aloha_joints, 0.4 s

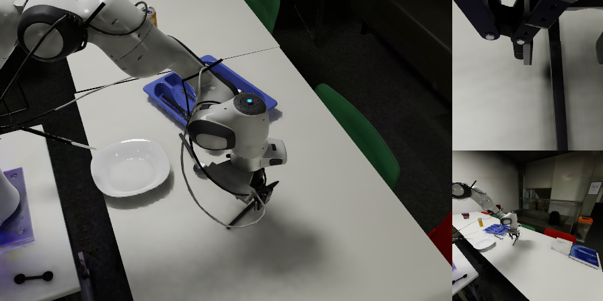R joints -8 42 -14 -102 17 144 -60, 616 -230 43, 2 1 -100, 47 -88 0, 58. Camera 246 -993 1111, 26 64 -72, 93 -37 0
[-0.134, 0.737, -0.237, -1.783, 0.303, 2.517, -1.039, 0.67]

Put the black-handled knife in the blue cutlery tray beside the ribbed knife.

[-0.123, 0.789, -0.241, -1.739, 0.299, 2.502, -1.003, 0.67]
